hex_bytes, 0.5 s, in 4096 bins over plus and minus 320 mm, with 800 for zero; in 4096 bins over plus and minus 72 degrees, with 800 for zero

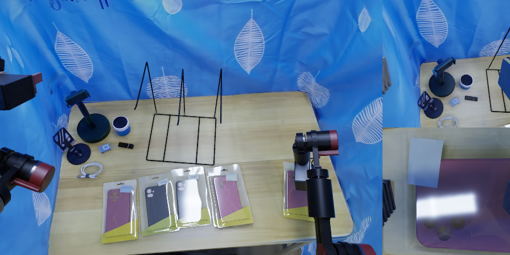R 393 957 372, 35 93 4, -16 10 -98, 70. L -373 489 418, 3 61 79, 100 0 -4, 70. Camera 1005, 0 86 51, 100 0 0

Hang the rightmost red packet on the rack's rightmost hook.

8387807F77D07FE7EA010800800800800800800000
